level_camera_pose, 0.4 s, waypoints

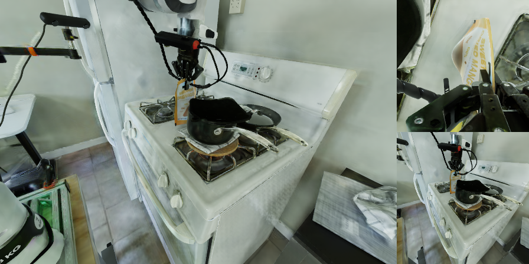R -42 173 617, -8 100 5, -84 -9 53, 6. Camera 349, 2 52 85, 100 -4 0
R489543404492600505416491553006

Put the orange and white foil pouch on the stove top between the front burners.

R490546404493600505415491553000
